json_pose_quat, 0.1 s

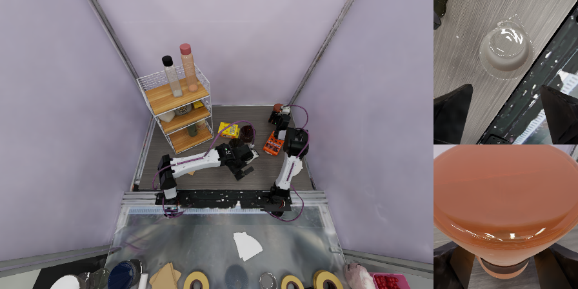R 584 -411 62, 97 -13 -20, -14 -99 -4, 68. L 128 -71 170, 20 -36 -91, -88 -48 0, 85. Camera -155 16 951, 49 2 -87, 0 -100 -2
{"right": {"position": [0.584, -0.411, 0.062], "rotation": [0.028, 0.773, -0.068, 0.630], "gripper": 0.068}, "left": {"position": [0.128, -0.071, 0.170], "rotation": [0.106, 0.840, -0.500, 0.181], "gripper": 0.085}}

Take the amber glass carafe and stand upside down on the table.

{"right": {"position": [0.589, -0.421, 0.066], "rotation": [0.059, 0.751, -0.075, 0.654], "gripper": 0.027}, "left": {"position": [0.129, -0.071, 0.169], "gripper": 0.086}}
